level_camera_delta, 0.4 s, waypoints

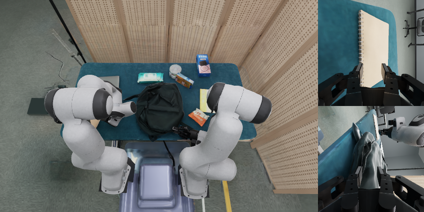R 107 1066 371, -90 23 36, -15 -96 24, 29. L -419 1074 468, -80 60 5, -58 -80 17, 35. Camera 1134, -1 89 46, 100 1 0

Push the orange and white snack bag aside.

R502515502500502495513 L519434486500497499506
